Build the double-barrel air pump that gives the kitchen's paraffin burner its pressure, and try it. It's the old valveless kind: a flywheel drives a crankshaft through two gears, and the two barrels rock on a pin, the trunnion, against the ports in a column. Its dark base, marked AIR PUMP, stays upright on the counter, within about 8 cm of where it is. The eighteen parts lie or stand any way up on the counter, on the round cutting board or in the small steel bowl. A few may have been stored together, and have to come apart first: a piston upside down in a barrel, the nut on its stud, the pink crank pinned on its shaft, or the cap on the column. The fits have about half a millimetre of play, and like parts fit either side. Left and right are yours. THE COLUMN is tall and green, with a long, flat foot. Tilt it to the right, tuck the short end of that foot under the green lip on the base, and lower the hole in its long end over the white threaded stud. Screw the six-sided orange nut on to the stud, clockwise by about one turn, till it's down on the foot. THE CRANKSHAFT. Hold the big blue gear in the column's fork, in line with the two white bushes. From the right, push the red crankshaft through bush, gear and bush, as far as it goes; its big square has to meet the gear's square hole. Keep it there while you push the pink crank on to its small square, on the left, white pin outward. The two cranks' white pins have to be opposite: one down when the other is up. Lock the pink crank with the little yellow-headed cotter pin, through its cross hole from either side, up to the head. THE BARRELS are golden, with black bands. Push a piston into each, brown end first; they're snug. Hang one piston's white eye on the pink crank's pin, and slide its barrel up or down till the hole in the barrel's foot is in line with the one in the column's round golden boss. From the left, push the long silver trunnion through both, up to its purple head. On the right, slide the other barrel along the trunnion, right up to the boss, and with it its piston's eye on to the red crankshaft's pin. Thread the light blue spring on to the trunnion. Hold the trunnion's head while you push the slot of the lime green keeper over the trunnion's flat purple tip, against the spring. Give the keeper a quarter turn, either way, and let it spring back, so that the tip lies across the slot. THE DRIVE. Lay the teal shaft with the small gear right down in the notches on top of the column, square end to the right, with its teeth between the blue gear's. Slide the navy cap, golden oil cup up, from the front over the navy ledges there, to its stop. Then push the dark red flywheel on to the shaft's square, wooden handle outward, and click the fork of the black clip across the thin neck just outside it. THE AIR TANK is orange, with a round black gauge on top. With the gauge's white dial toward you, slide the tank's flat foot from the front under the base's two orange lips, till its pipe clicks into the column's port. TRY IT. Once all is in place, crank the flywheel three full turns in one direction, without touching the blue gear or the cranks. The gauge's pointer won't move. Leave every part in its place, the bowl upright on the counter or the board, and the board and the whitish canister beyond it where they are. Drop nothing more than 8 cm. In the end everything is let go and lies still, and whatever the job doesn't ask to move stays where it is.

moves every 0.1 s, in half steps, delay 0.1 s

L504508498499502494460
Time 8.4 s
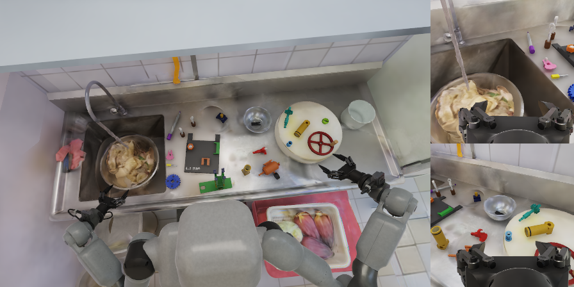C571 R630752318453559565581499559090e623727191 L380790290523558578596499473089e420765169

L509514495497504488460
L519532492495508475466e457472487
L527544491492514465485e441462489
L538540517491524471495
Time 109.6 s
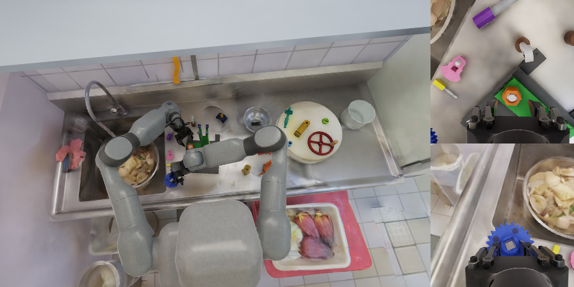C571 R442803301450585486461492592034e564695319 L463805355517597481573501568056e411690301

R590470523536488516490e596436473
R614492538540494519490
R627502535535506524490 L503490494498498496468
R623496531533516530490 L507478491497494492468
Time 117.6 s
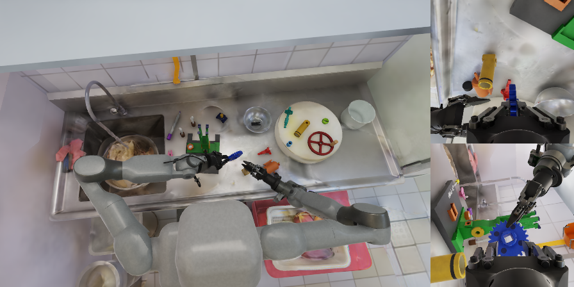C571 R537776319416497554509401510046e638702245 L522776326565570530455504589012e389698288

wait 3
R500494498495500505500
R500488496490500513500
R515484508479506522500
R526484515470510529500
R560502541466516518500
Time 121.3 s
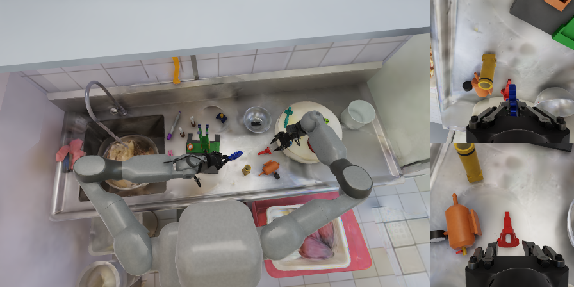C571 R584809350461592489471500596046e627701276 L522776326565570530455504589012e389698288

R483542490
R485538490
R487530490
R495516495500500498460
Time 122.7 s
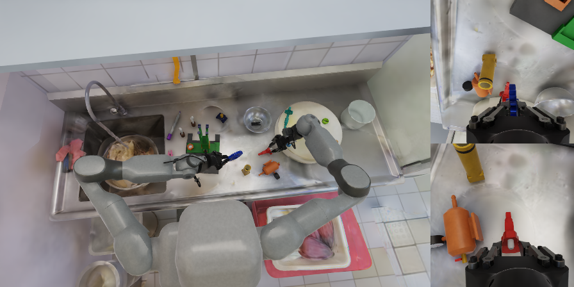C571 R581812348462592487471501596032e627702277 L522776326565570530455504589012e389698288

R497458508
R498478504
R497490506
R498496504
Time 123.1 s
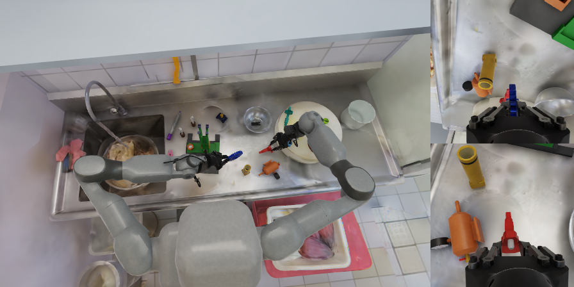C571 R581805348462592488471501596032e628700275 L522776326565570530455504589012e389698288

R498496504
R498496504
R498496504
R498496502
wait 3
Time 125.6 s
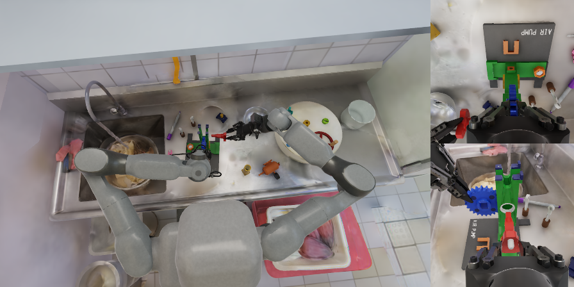C571 R512766352429570502504500600032e625696280 L488765334502587550400501503012e399683294

R490502497 L492498513
L496500502
hold
hold
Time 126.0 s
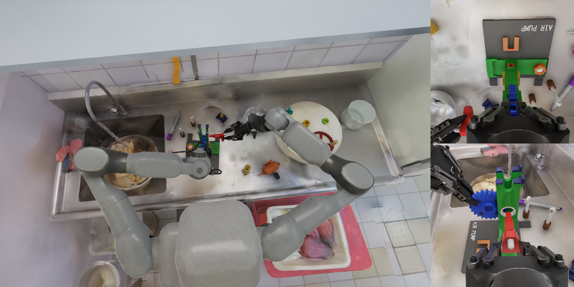C571 R511766351429570502503500600032e624696281 L487764336501586551400500502012e401679294

hold
L500500504
L499502506498500500490
L501502510e507468495
L499500512e511460493
L496496516
L496498514
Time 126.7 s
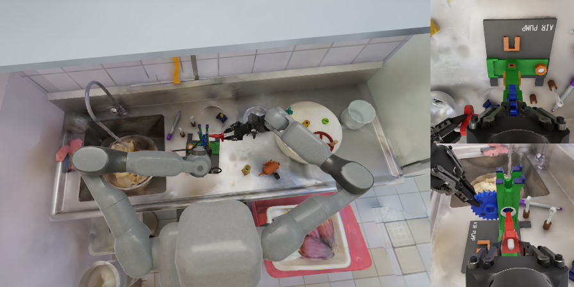C571 R511766351429570502503500600032e624696281 L488765337502587549400500503012e402675293

L498498516
L498498520e511472495
L498496520e511468495
L496492520
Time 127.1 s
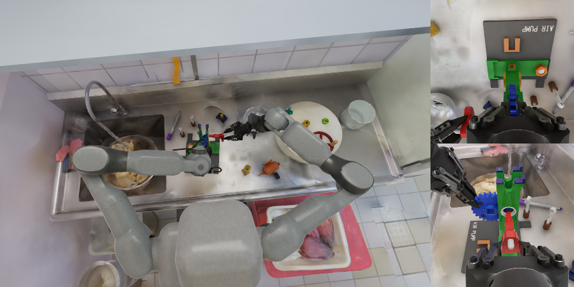C571 R511766351429570502503500600032e624696281 L488765337502588548400500504012e403673293

L496494518
L496494516
L496494516
L496494516
L496494516
L494494515
L494494515
L496494516
L496494516
L494494515
L494494515
L496494516
L495494509
L494492501
L494492497
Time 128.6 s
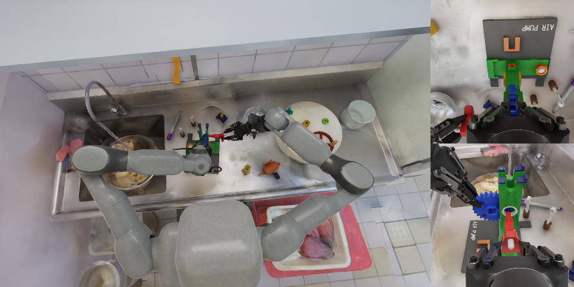C571 R511766351429570502503500600032e624696281 L488765337502587548400500503012e403671292

L494490497
L500496496e507478495
L500496502e509474493
L499496508
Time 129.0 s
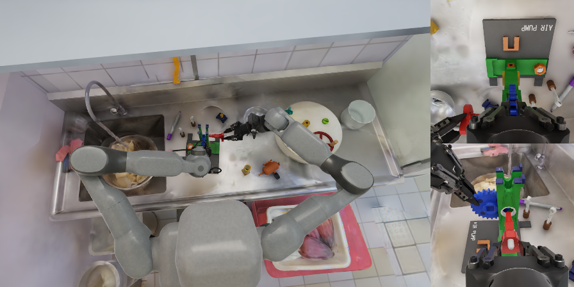C571 R511766351429570502503500600032e624696281 L487764337501587550400500502012e404669292

L499498508502498500490
L501500508
L501502510
L499502510
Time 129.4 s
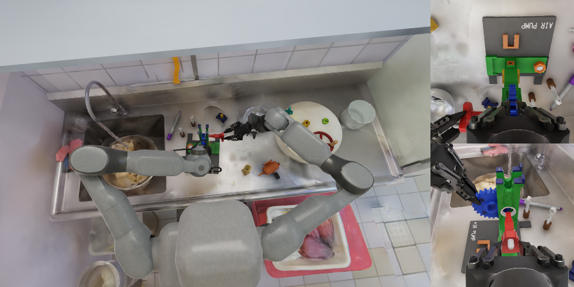C571 R511766351429570502503500600032e624696281 L487764338501586550400500502012e404667291

L499502508
L501502508498500500490e504490496
L501502506e504490496
L499498506
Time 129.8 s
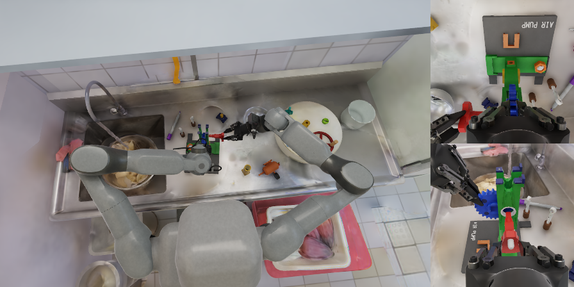C571 R511766351429570502503500600032e624696281 L487764339501587550400500502012e405667291

hold
hold
L501502510
L500502518
L499502522
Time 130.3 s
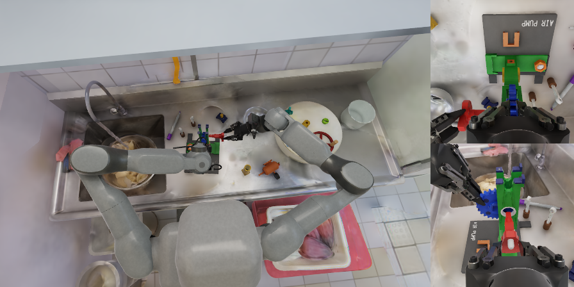C571 R511766351429570502503500600032e624696281 L487764340501587549400500502012e405666291

L502500520
L502500518
L500500514
L501502512
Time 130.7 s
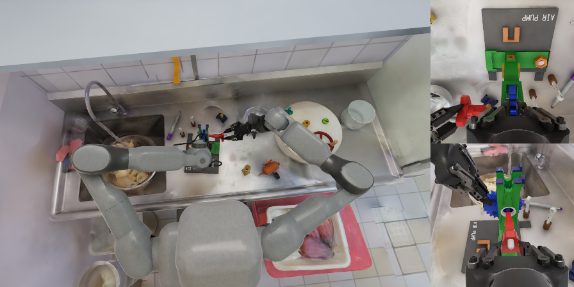C571 R511766351429570502503500600032e624696281 L487764344501587550400500502012e406667292

L501502512
L501500512
L501500512
L501500508
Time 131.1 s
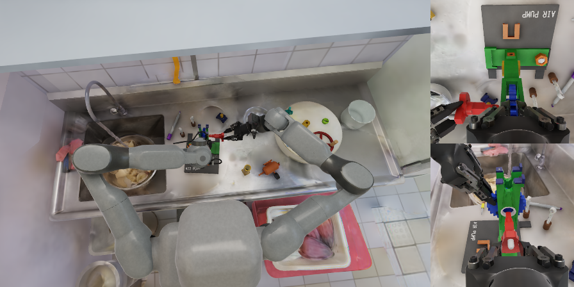C571 R511766351429570502503500600032e624696281 L487764346501587550400500502012e406667292

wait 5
L500502500
hold
hold
hold
hold
R500502500
R498502500
R492502501
R486502500
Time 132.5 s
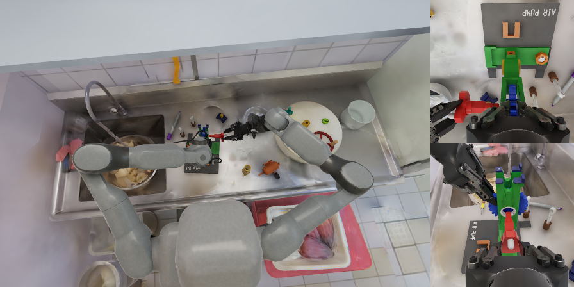C571 R511766351429570502503500600032e624696281 L487765347501587550400500502012e406667292

R490502499
R490500499
R490500501
R486500500
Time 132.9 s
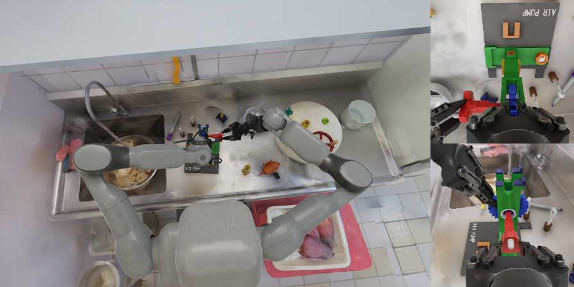C571 R509767351429570502503500600032e623696282 L487765347501587550400500502012e406667292

R492500499
R492500499
R492500501
R492500501
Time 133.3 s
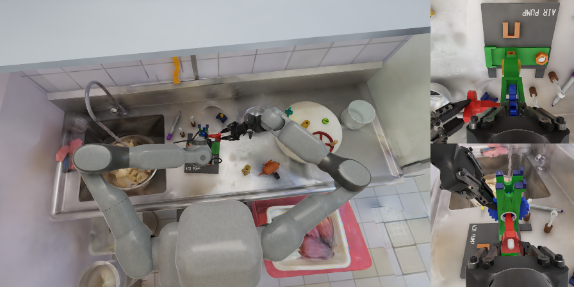C571 R507767351429570502503500600032e623696283 L487765347501587550400500502012e406667292

hold
hold
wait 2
R494500501
R486500500
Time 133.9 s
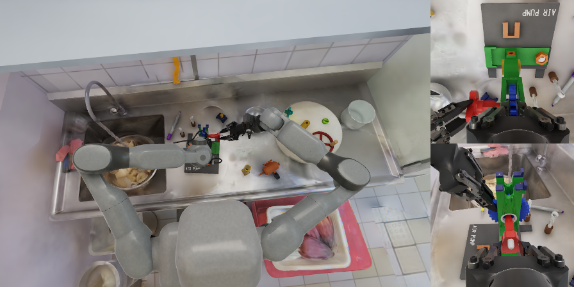C571 R506767351429570502503500600032e622696284 L487765347501587550400500502012e406667292

R482498500
R482498498
R484500498
R486502498
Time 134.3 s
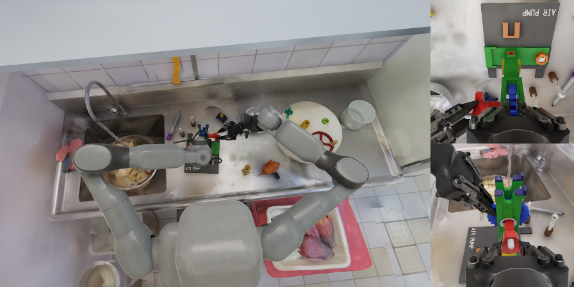C571 R503766352429570502503500600032e621696286 L487765347501587550400500502012e406667292

R486500498
R486500498
R486500498
R492500499
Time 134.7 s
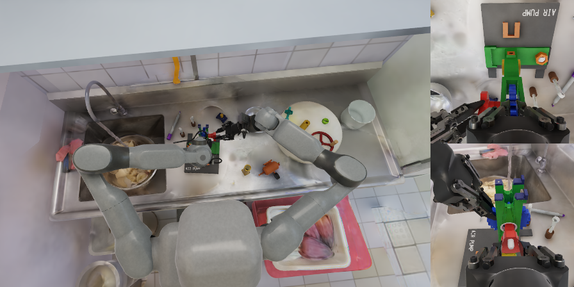C571 R501767352429570502503500600032e620696287 L487765347501587550400500502012e406667292

hold
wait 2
R494500499
R488500499
R484498498
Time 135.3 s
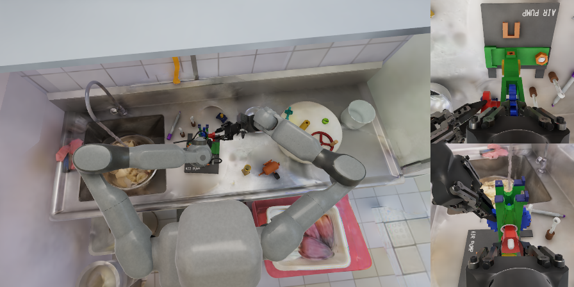C571 R499767352429570502503500600032e619696288 L487765347501587550400500502012e406667292

R484498498
R484498498
R486498498
R488498499
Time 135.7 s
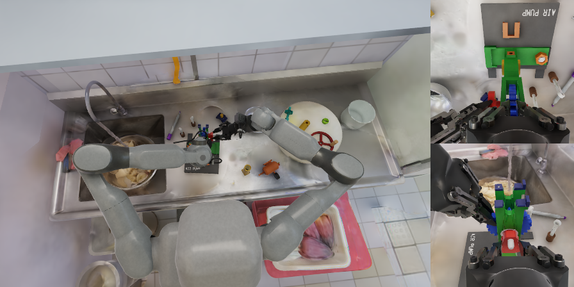C571 R497767352429571502504501600032e618695289 L487765347501587550400500502012e406667292

R484498498
R484498498e491486509
R484498498e493486507
R486498498
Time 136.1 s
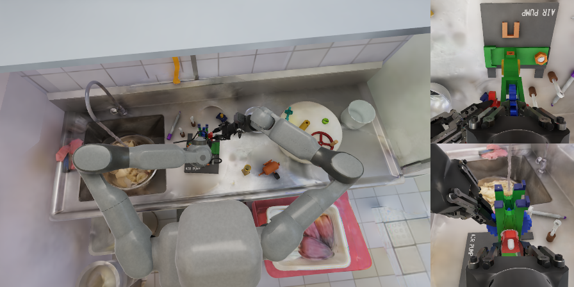C571 R497766352429571502504501600032e618695290 L487764347501587550400500501012e406667292

R488500499
R488500499
R488500497
R488500497
R488500499
R488500499
R488500497
R488500497
R488500497
R488500499
R488500499
R492500499
R496500500
R496500498498498502490
R496502498496498502490
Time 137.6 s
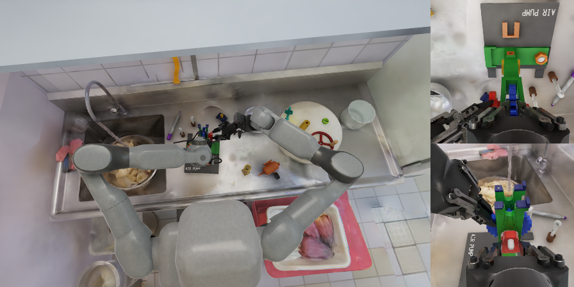C571 R496767352429571502503501600032e617694290 L487764347501587550400500502012e406667292

R498500496
R497498494
R497496494e500486500
R496496496504498500490e500484496
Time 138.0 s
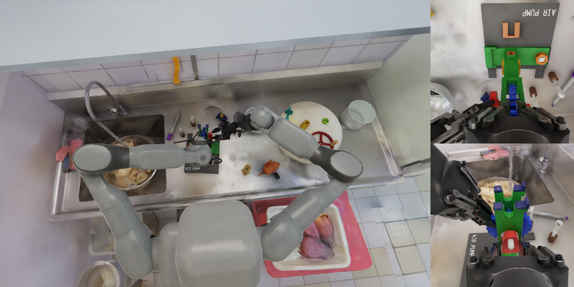C571 R496767352429570501503503600032e617694290 L487765346501587550400500502012e406667292

R498494496506498501490
R498494498508498501490
R498496498506498501490
R498496500504500500490
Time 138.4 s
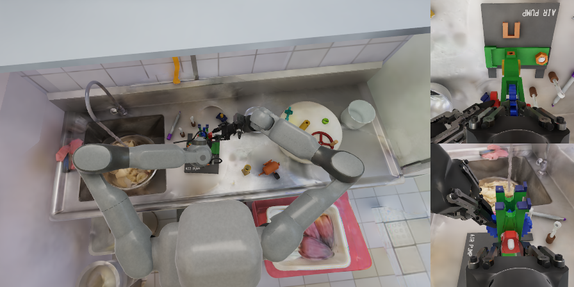C571 R496767352429570503503499600032e617692290 L488764346501587550400500502012e406667292

R496498498
R496498498498498500490
R494498497
R492498497496498502490
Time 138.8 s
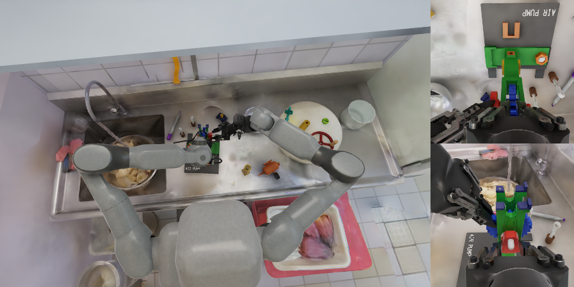C571 R496767352429571503503499600032e617692290 L487764346501587550400500502012e406667292

R490498497
R488498497e491486507
R490496497e493486505
R494496497
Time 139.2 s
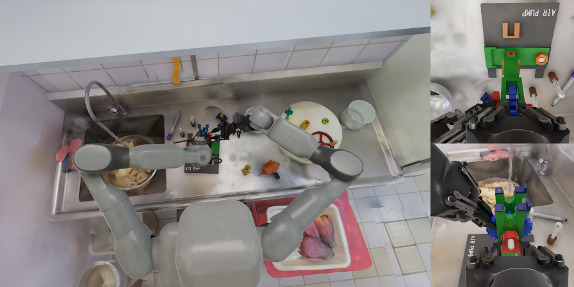C571 R495767352429570502503501600032e616691291 L487765346501587550400500502012e406667292

R494496497
R494496497
R494496497
R494496497
R494496497
R494496497
R494496497
R494496497
R494496497
R494496497
R494496497
R494498497 L500500500502502500514
R496498500 L500500500502502500506
R496498498
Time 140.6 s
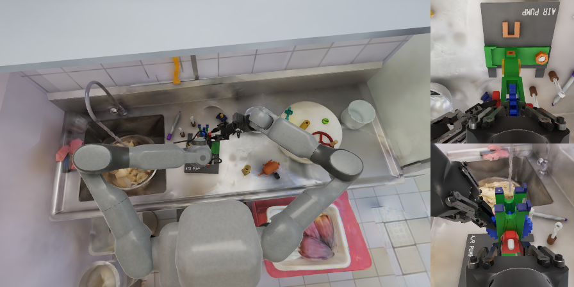C571 R495767352429570501503501600032e616690291 L487765347501586550400500502019e406667292

R496498498
R496498500
R496498500
R498498498
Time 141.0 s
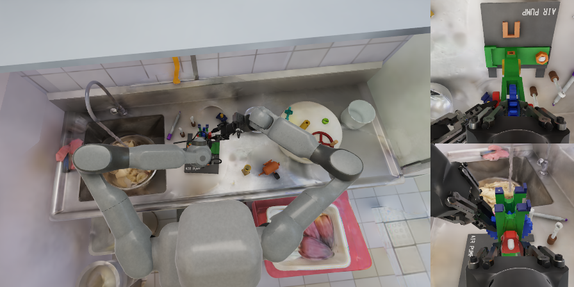C571 R495767352429570501503501600032e616690291 L488765347501587550400500502018e406667292

R496498498
R496498500
R496498500
R496498498 L501486494
R496498498 L500474486
R496498500 L499462472498500500500
R496498500 L495460461496502502500
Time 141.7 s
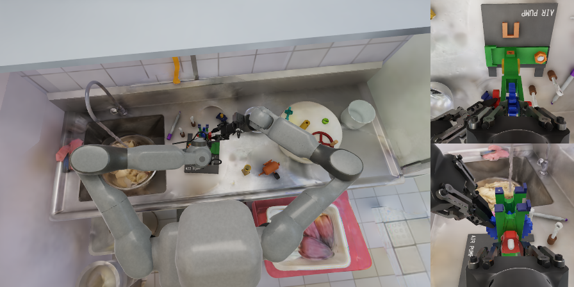C571 R495767352429570501503501600032e616690291 L487761344501587550400500502018e405666291

R496498498 L480494447489510509531
R496498498 L465532437480514516531
R496498500 L446564431472516519522
R496498500 L437574434467516520506
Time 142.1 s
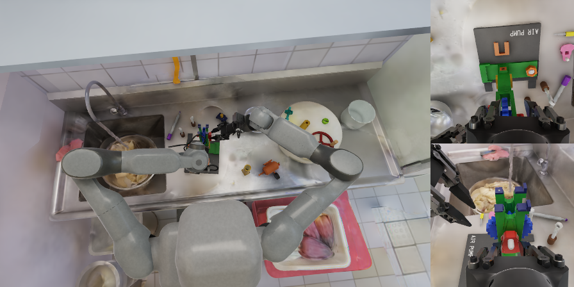C571 R495767352429570501503501600032e616690291 L481764332497592539401492512047e401664288

R496498498 L424584443462512516500
R496498498e496486502 L421588456462510512500
R496498500e496486502 L412592481465500504500
R498498500 L410594495466494500500
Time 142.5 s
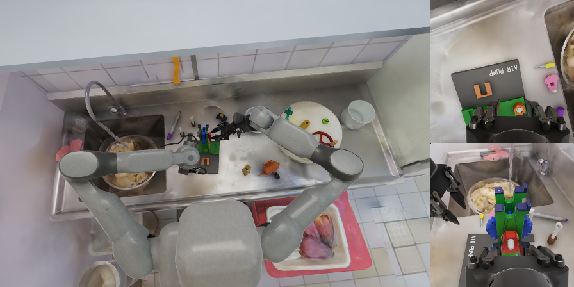C571 R495767352429570501503501600032e616689291 L466781322491599514403488523048e394671286

R496498500 L405594517472486497500e449574486
R496498500 L405592533476482495500e455576487
R496498498 L410588550485476492500
R498498498 L412582566495474491500
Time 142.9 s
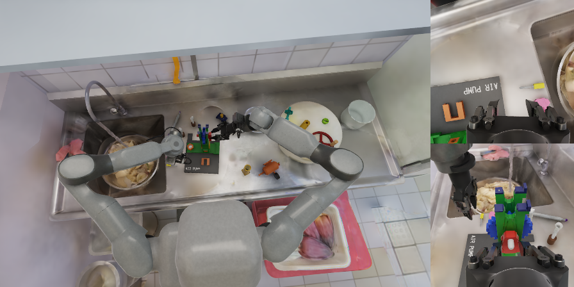C571 R495767352429570501503501600032e616689291 L450797327494600498401494516048e386683283

R496498500 L420570567501476492500
R496498500 L430560566505478493500
R496498498 L454540549505484495500
R496498498 L468526530502490496500
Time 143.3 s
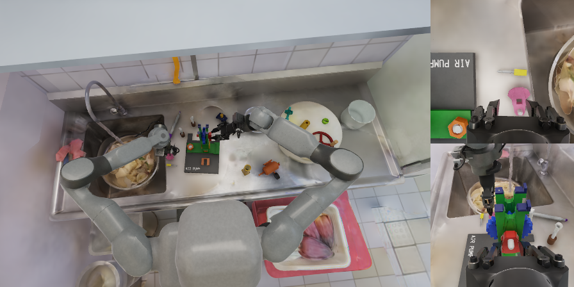C571 R495767352429570501503501600032e616689291 L435810340500600499400500500048e382692281

R496498500 L488512515
R496498500 L493504505e505492505
R496498498 Le507488505
R496498498
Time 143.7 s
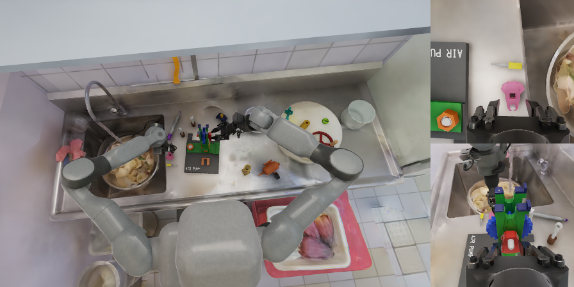C571 R495767352429570501503501600032e616689291 L433811342502600500400502498048e382693281

R496498500
R496498500
R496498498
R496498498
R496498500
R496498500
R496498498
R496498498
R496498500
R496498500 L500510500
R498498498 L500520500
R496498498 L500536498
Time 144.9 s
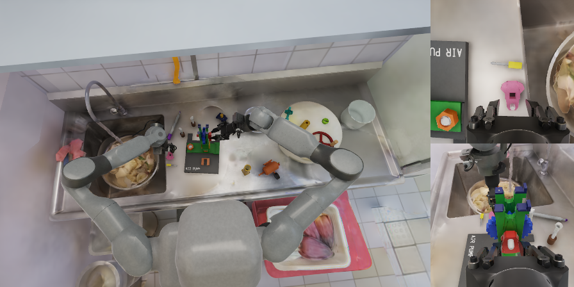C571 R495767352429570501503501600032e616689291 L433813342502600500400502498048e383693282

R496498500 L498544498
R496498500 L498538496e516504516
R496498498 L498528498e516496516
R496498498 L498512502500500502460
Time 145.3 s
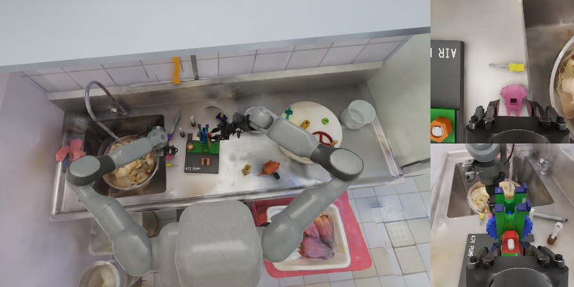C571 R495767352429570501503501600032e616689291 L434821342502600500400502498048e384695284

R496498500 L496504502500498502460
R496498500 L498502500500500500463
R496498498 L498502500500500500472
R496498498 L498502500500500500471
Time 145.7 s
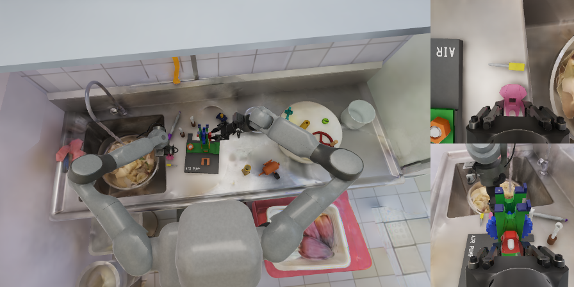C571 R495767352429570501503501600032e616689291 L434821342502600500400502498030e385695285

R496498500 L498502500500500500471
R496498500 L498490500
R498498498 L498478500
R496498498 L502458500
R496498500 L504446498
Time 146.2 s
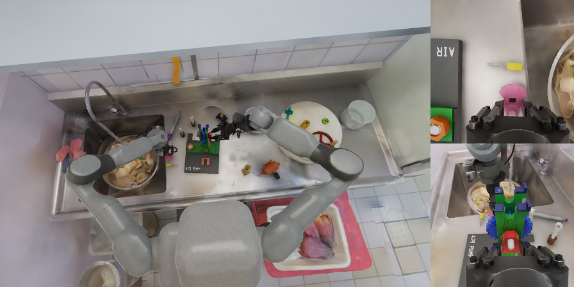C571 R495767352429570501503501600032e616689291 L433818342501600500400501497030e385693284

R496498500 L506452501e501460494
R496498498 L506462501e506462499
R496498498 L502482498
R496498500 L502492498
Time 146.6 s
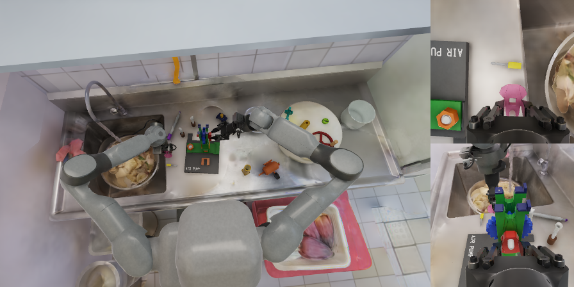C571 R495767352429570501503501600032e616689291 L433810342501600500400501497030e385687283

R496498500 L502498496
R498498498 L504498498
R496498498 L504498498
R496498500 L504498498
R496498500
R496498498
R498498498
R496498500
R496498500
R496498498
R498498498
R496498500 L504496500498494498490
R496498500 L510490501495488493490
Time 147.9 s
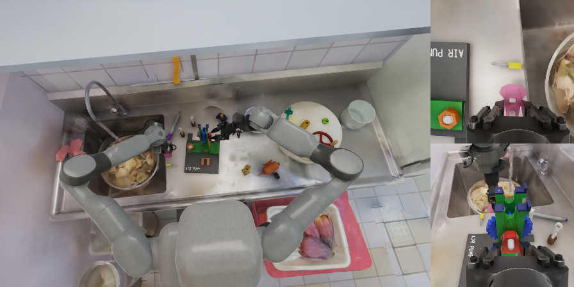C571 R495767352429570501503501600032e615689291 L434810342502600499400502497030e385686283

R498498498 L517476510491474487490
R498498498 L522464515486462482490
R496498500 L527454523483452476490
R496498500 L531450526479446469490
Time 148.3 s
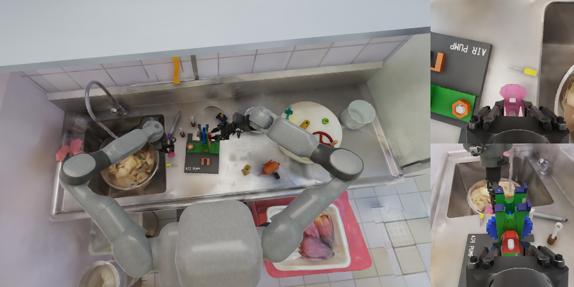C571 R495767352429570501503501600032e615689291 L441803342518598490405514471030e385685283

R498498498 L529448528476446467490
R498498498 L527450525474448465490
R496498500 L527454523472450462490e481540488
R496498500 L526456519470452462490e476554485
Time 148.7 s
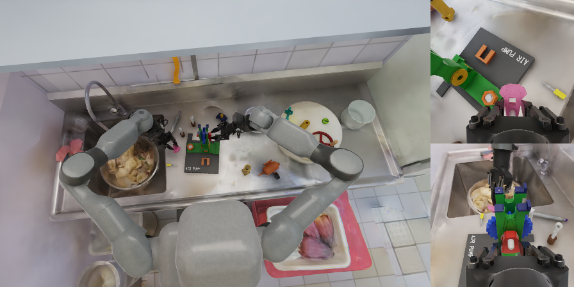C571 R495767352429570501503501600032e615689291 L449792345548586483429527435030e384688282

R498498500 L530456520469454458490
R498498498 L532454520467456456490
R496498500 L528458519465460454490
R496498500 L526460517465464454490e486574484
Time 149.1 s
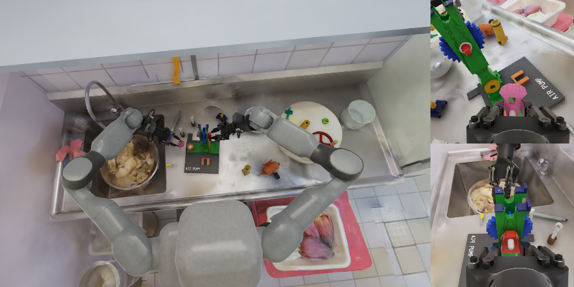C571 R495767352429570501503501600032e615689291 L457782348578560484462526411030e381698280

R498498500 L526460517465466452490e488582482
R498498500 L530456518464468447490
R496498500 L530458518464474447490
R496498500 L530460516464478447490
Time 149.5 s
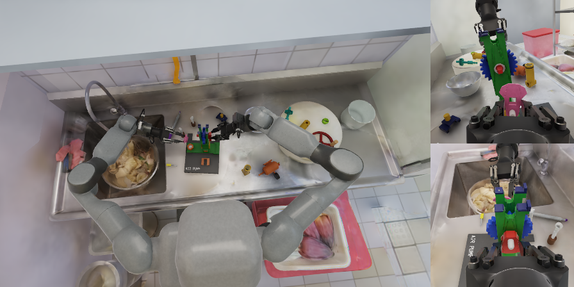C571 R495767352429570501503501600032e615689291 L464773351595529491487512402030e380710278

R498498500 L535468510473486458490
R498498498 L538480506479492469490e511558493
R496498500 L536486504490496485490e509540495
R496498500 L530498502497498494490
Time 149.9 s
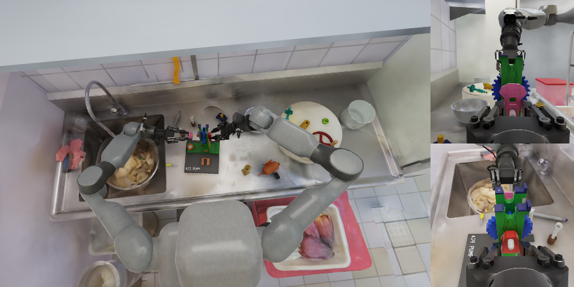C571 R495767352429570501503501600032e615689291 L472766353600500497497496400030e382721278

R498498500 L518496500
R498498500 L508500497
R496498500
R496498500
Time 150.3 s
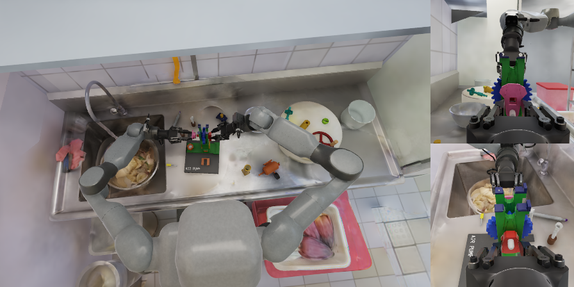C571 R495767352429570501503501600032e615689291 L474766353600499497497496400030e383723278

R498498500
R498498500
R496498500
R496498500
R498498500
R498498498
R496498500
R496498500
R498498498
R498498500 L498502502500498498490
R496498500 L498502502502498496490
R496498500 L504502500
R498498500 L508500503
R498498500 L510498501
